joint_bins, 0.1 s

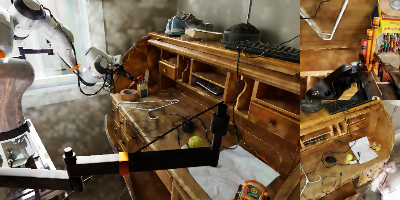R joints 69 50 -54 -124 1 198 52, 703 175 334, 78 -15 -61, 21 98 3, 19. Camera 11 -854 751, 57 71 -41, 78 -62 0

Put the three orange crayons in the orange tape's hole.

130 134 128 132 131 130 128 1
